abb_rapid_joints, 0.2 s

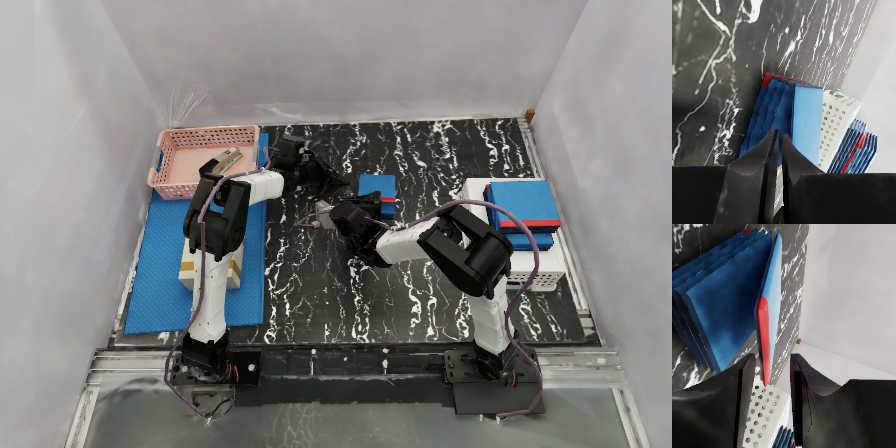R joints 48 113 57 23 46 -64, 398 -67 90, 92 -4 -39, 39 -1 92, 28. L joints -20 130 85 5 30 -68, 486 12 59, 47 -68 -56, 32 -46 83, 0. Camera -200 -12 960, 52 4 -85, 0 -100 -5
T_ROB_R: MoveAbsJ [48.3,113.2,56.6,22.5,46.3,-63.9], vmax, fine, tool0;
T_ROB_R: g_MoveTo 28.0;
T_ROB_L: MoveAbsJ [-20.2,129.8,85.2,4.6,29.7,-68.0], vmax, fine, tool0;
T_ROB_L: g_MoveTo 0.0;

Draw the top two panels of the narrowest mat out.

T_ROB_R: MoveAbsJ [47.0,114.1,58.0,22.9,46.2,-64.5], vmax, fine, tool0;
T_ROB_R: g_MoveTo 27.9;
